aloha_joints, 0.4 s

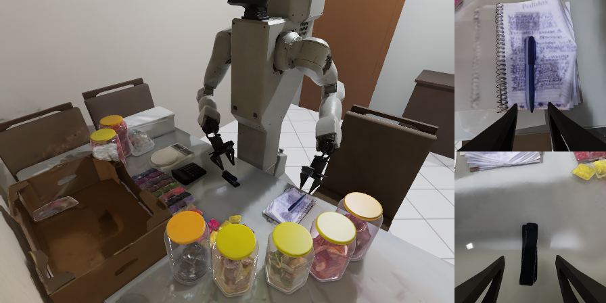R joints 10 -36 38 125 13 -42 46, 280 19 84, 11 66 -75, 99 -16 0, 64. L joints -59 -3 29 -134 -6 39 36, 153 373 61, 52 -5 -85, -8 -100 1, 40. Camera 1000 658 828, -62 -55 -57, -67 75 0
[-1.038, -0.045, 0.502, -2.330, -0.107, 0.686, 0.620, 0.44, 0.175, -0.620, 0.668, 2.180, 0.229, -0.728, 0.804, 0.71]

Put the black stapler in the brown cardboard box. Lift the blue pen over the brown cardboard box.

[-1.013, -0.042, 0.493, -2.306, -0.121, 0.684, 0.617, 0.37, 0.165, -0.599, 0.700, 2.136, 0.262, -0.736, 0.790, 0.65]
